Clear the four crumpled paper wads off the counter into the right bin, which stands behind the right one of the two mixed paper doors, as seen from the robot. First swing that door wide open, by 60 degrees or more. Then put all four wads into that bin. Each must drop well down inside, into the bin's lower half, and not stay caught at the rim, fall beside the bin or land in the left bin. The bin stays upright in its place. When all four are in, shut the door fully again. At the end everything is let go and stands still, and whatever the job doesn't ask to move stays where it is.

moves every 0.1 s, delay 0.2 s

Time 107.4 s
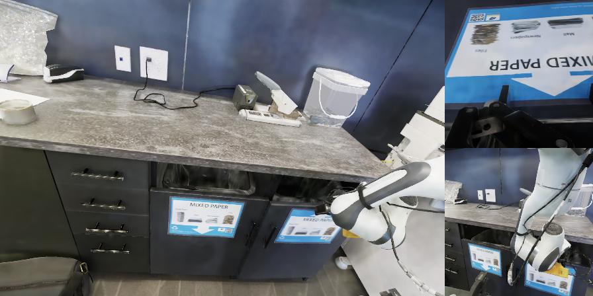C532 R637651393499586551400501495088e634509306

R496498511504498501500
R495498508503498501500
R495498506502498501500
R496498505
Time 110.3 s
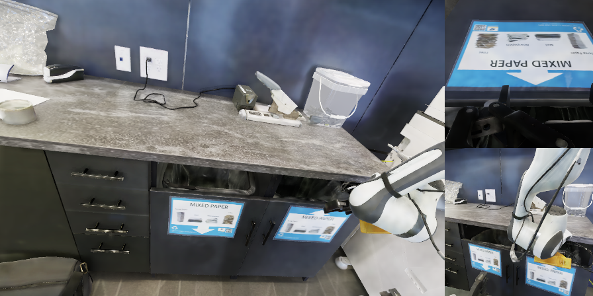C532 R636637382496590542400500491088e635489302

R501496495
R499498499
hold
R500502501
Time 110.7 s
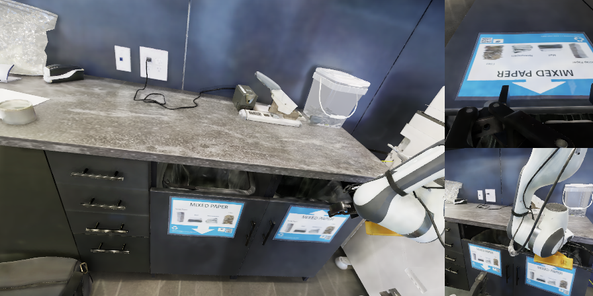C532 R637635378498592538400500494088e633485302

R501503501
R501503501
R500503502
R500503502
R500502502
R500502502
R500502502
R500502502
R500502502
R500501503
R500501503
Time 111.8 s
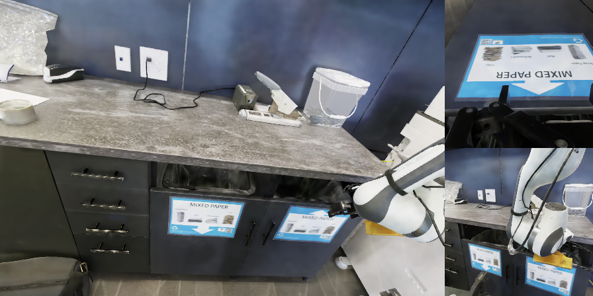C532 R637636377498593538400500494088e633485302

R500500503
hold
hold
hold
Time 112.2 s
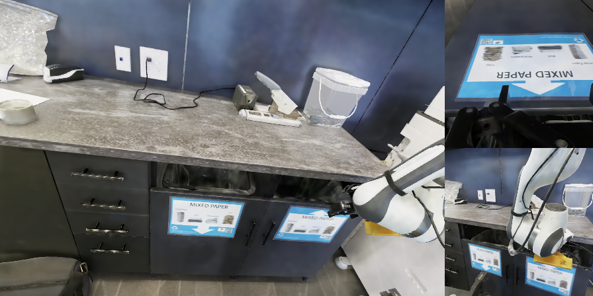C532 R637636378498592538400500494088e633485302

hold
hold
